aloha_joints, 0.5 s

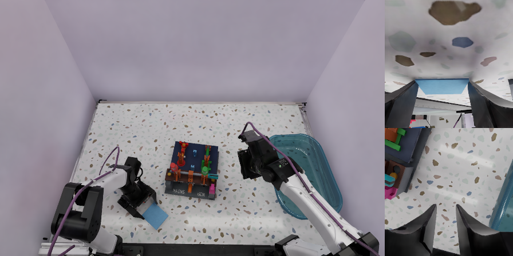R joints 26 72 64 -47 5 6, 277 -178 180, 54 18 -82, 31 -95 0, 27. L joints -9 92 42 -46 12 -60, 173 207 11, -16 -20 -97, 79 -62 0, 71. Camera -94 14 996, 56 1 -83, 1 -100 -1
[-0.162, 1.608, 0.729, -0.811, 0.217, -1.055, 0.84, 0.456, 1.265, 1.122, -0.817, 0.085, 0.113, 0.32]

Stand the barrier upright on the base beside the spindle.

[-0.122, 1.474, 0.853, -0.903, 0.301, -0.919, 0.36, 0.456, 1.265, 1.122, -0.817, 0.085, 0.113, 0.33]
